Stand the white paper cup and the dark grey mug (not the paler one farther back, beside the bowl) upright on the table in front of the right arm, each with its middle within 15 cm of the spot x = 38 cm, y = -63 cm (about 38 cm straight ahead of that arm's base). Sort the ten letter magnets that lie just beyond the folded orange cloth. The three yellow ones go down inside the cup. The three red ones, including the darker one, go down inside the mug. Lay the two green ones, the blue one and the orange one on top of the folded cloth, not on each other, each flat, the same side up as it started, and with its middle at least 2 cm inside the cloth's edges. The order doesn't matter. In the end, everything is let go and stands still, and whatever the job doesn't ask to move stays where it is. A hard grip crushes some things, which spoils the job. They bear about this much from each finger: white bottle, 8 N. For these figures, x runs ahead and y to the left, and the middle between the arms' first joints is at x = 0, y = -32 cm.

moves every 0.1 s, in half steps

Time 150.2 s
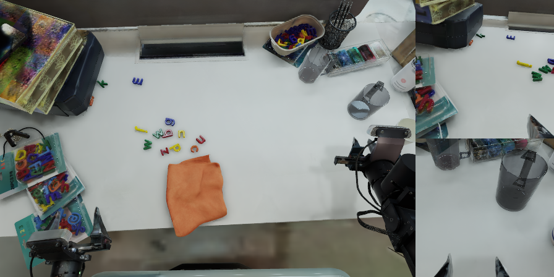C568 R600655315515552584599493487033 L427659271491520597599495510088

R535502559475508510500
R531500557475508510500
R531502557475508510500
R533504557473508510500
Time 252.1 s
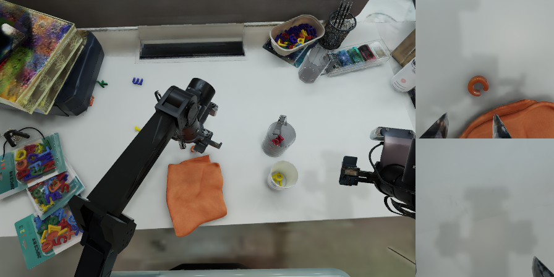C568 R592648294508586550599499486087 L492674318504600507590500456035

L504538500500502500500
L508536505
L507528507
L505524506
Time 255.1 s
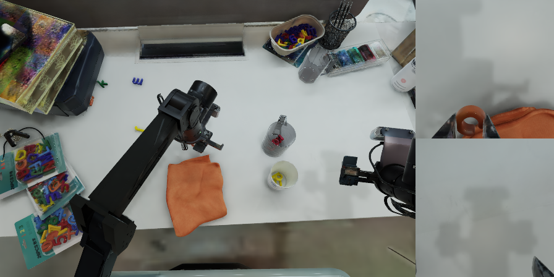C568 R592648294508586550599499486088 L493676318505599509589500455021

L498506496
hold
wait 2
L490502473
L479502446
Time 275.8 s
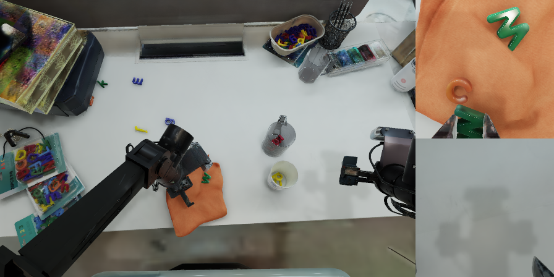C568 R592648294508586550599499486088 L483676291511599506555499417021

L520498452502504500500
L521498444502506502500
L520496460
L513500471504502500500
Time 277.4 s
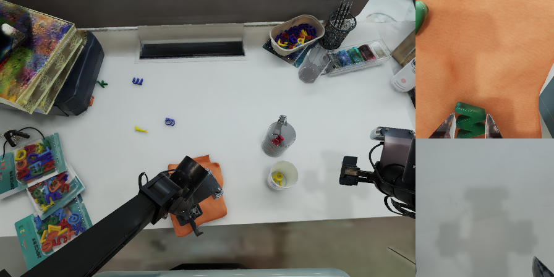C568 R592648294508586550599499486088 L489681276512599506551499414028

L498502502
L498502502
L498502502
L498502502
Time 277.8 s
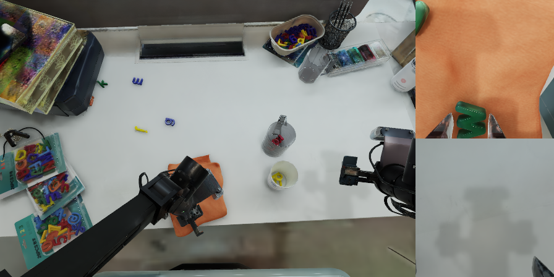C568 R592648294508586550599499486088 L489681276512599506551499414028

hold
hold
hold
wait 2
L497478510
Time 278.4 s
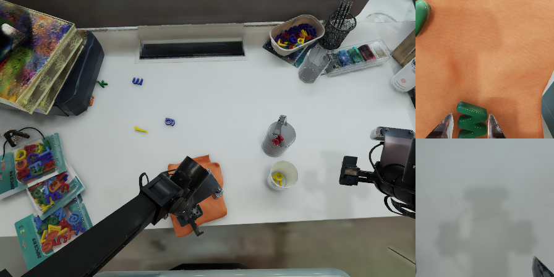C568 R592648294508586550599499486088 L489681277511599506552500414028

L494454520
L488458543502488498500
L479476560502474498500
L482494543502480498500
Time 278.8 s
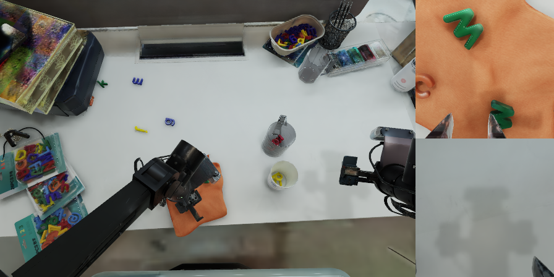C568 R592648294508586550599499486088 L487675285512599509559501419028

L484498545502480498500
L483500561504476496500
L482502571504474496500
L479502574506472497514
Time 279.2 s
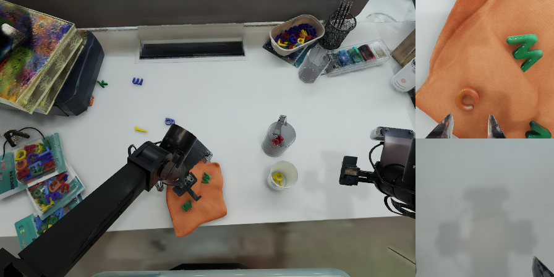C568 R592648294508586550599499486088 L484676296511599513570501429031

L481502575506472495514
L481500575505472494509
L479500574504472496500
L479500574504472496500
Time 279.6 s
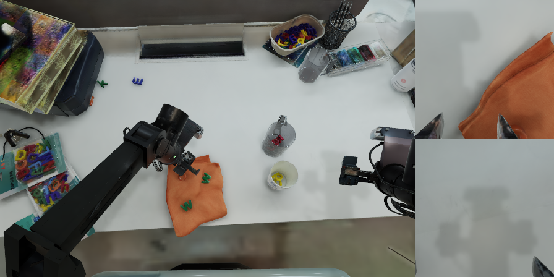C568 R592648294508586550599499486088 L481677310511598518581501442042

L478502570504474496500
L478502570504472496500
L478500572504472496500
L480500569504472496500
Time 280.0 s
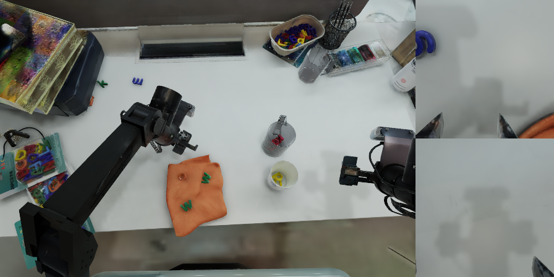C568 R592648294508586550599499486088 L478678324511597522590500457042

L476502570504470496500
L478504566504470496500
L481504555504472496500
L484510541502482498500
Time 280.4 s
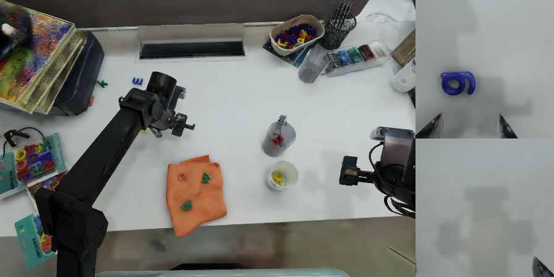C568 R592648294508586550599499486088 L475679335509596527596499473042

L489514533502490500500
L490518525500494500500
L492510517
L495508510
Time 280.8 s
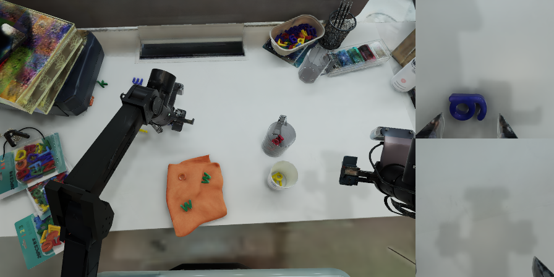C568 R592648294508586550599499486088 L474683339507596527597499476042

L498508504
L498512504
L499512506
L499512506
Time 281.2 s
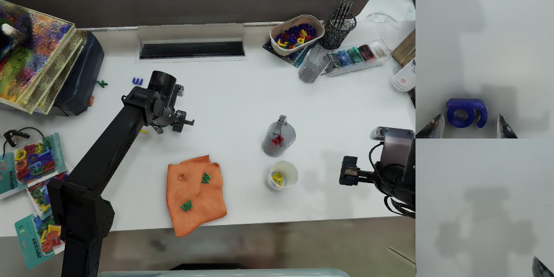C568 R592648294508586550599499486088 L474686339507596527597499476042

L497512506
L497508506
L498502504
hold
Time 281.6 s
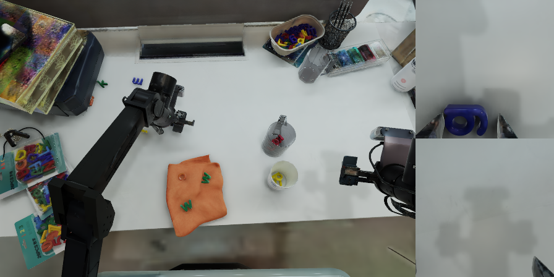C568 R592648294508586550599499486088 L474687340508596527597499476042

hold
hold
hold
L498502500500498500482
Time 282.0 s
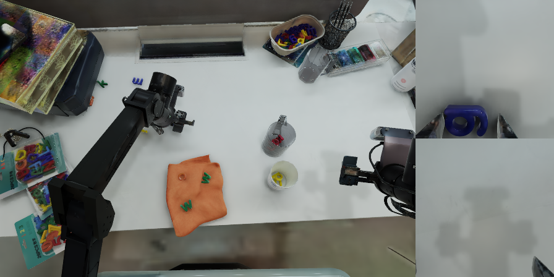C568 R592648294508586550599499486088 L474687340507596528597500477039

L498500500500498500482
L498500500500500500490
hold
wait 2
L500478498498500500506
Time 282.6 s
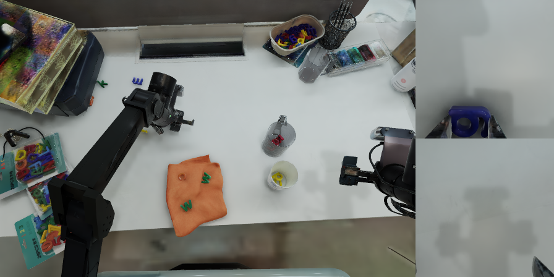C568 R592648294508586550599499486088 L473687340507596528597500477029

L500454498
L500440500
L502442502
L502466500
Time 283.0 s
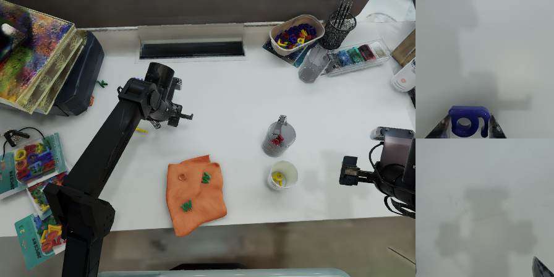C568 R592648294508586550599499486088 L473677340506596527597500477029

L502486500
L502496502
L504494504
L504494504
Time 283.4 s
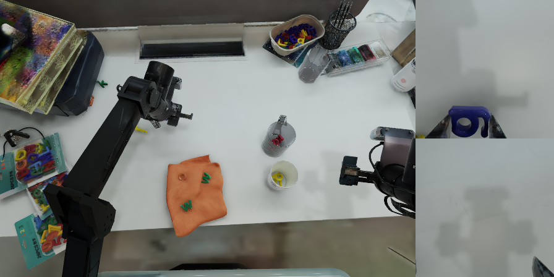C568 R592648294508586550599499486088 L473677340506596526597500477029

L504496504
L504496504
L504496504
L502500502
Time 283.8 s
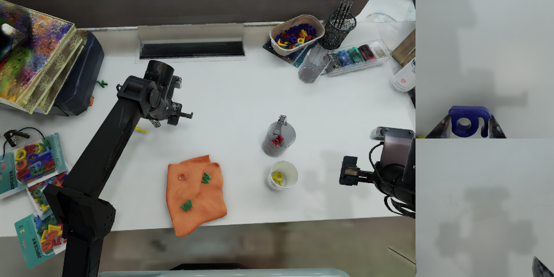C568 R592648294508586550599499486088 L473676340506596527597500477029

hold
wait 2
L510500475500502500500
L522500452500506500500
L531490440502506498500
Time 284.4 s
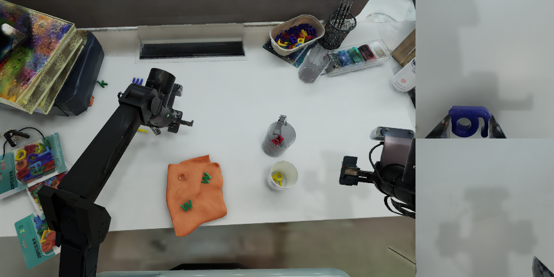C568 R592648294508586550599499486088 L474678334506597525597500475029

L539484439506508499500
L535488439506506499500
L533492439504506498500
L533490439504506498500
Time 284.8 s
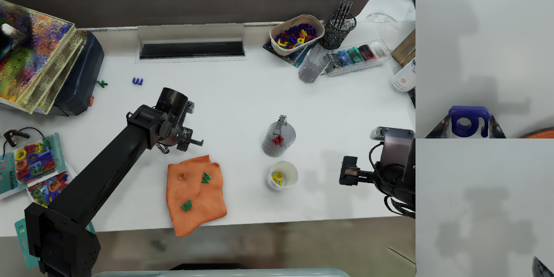C568 R592648294508586550599499486088 L482678321509596525595499470029

L533492439502506498500
L532492437504504500500
L530492436504504500500
L530492436504504500500
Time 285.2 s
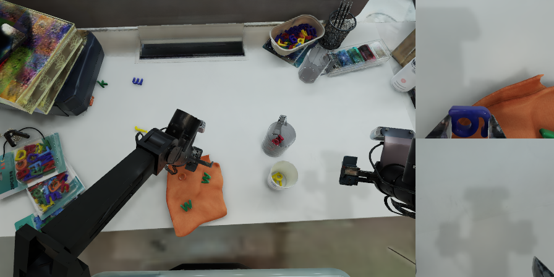C568 R592648294508586550599499486088 L488677308511596525594499465029

L532494437502506500500
L530494436502506500500
L530494436
L530494436502504500500
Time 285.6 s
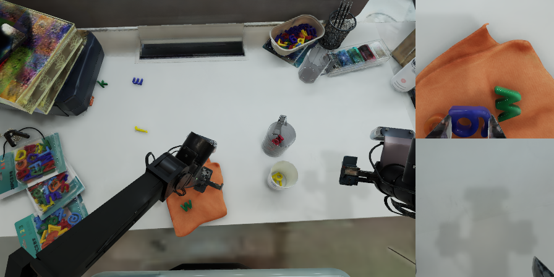C568 R592648294508586550599499486088 L495677295512596524592498460029

L527496442502504500500
L522498450502504500500
L513498467
L510500475504500500500
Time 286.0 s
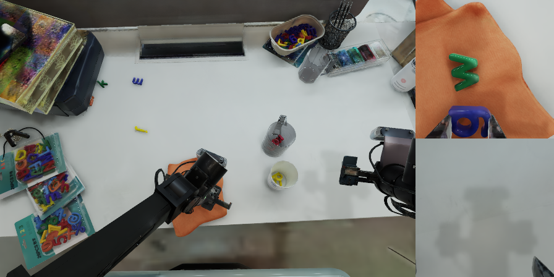C568 R592648294508586550599499486088 L499677286514596524590498456029

L508500479
L506500480502500502500
L503500488
L499506494
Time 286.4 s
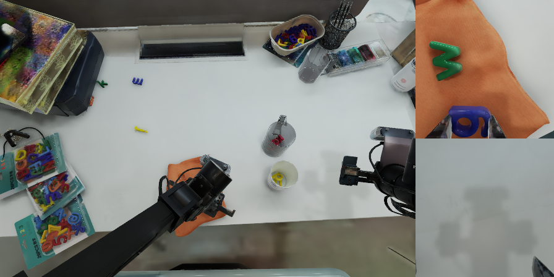C568 R592648294508586550599499486088 L501678282514596523590498456029

L496510496
L498512498
L500512498
L500508500
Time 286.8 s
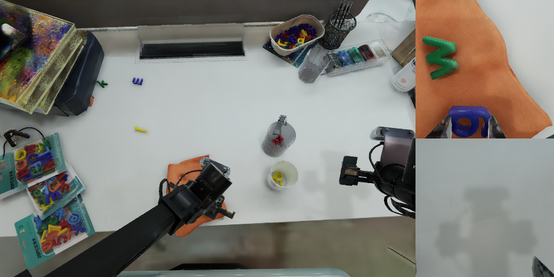C568 R592648294508586550599499486088 L501680281514596524590498456029

L498508502
L496512502
L494510501502498502514
L496504502502498502507
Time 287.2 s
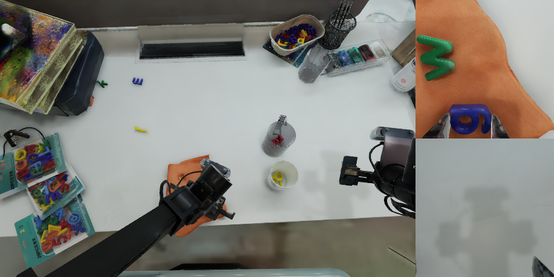C568 R592648294508586550599499486088 L501681281514596524590498456036

L496502502
L496500502
L496500502
L496502502
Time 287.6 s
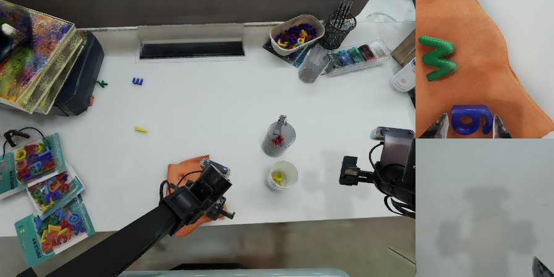C568 R592648294508586550599499486088 L501681281514596524590498456036

hold
hold
hold
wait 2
L491476507
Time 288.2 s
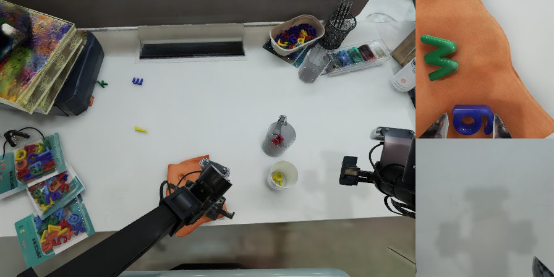C568 R592648294508586550599499486088 L501681281513596525590499456036

L485452515
L467454531498486500500
L452472546496472500500
L461492531494478499500
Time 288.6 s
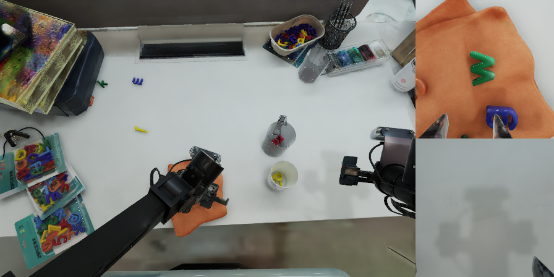C568 R592648294508586550599499486088 L495675288511596526594499466036

L463500531494480499500
L456504540494476499500
L452504548494474499500
L445504549494472499486
